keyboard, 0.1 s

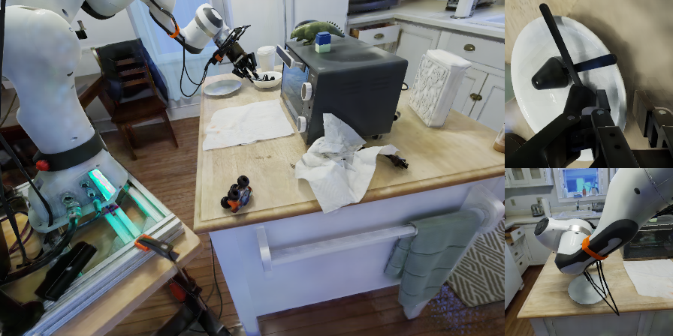R -31 357 1118, 54 80 -26, -73 60 32, 27. Camera 390, -7 61 79, 99 11 0

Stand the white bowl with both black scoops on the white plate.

> d1 w1 x27
